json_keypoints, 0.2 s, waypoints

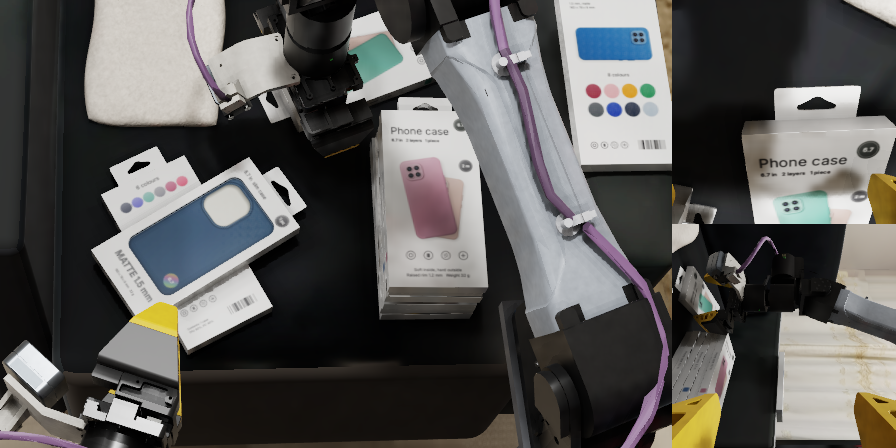R -277 334 223, 38 93 -1, -1 2 100, 67. L -128 624 47, 1 3 -100, -31 95 2, 92. Camera -276 10 1229, 13 37 -92, 99 -9 10
{"right": {"points": [-322.1, 223.2, 223.9, -276.5, 333.7, 179.2, -277.6, 335.1, 265.9]}, "left": {"points": [-129.5, 619.9, 166.8, -144.9, 677.0, 48.3, -110.5, 570.1, 45.6]}}

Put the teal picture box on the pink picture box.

{"right": {"points": [-322.1, 223.2, 224.0, -276.5, 333.7, 179.2, -277.5, 335.1, 266.2]}, "left": {"points": [-133.5, 628.1, 159.7, -154.4, 690.2, 44.4, -117.4, 583.8, 35.7]}}
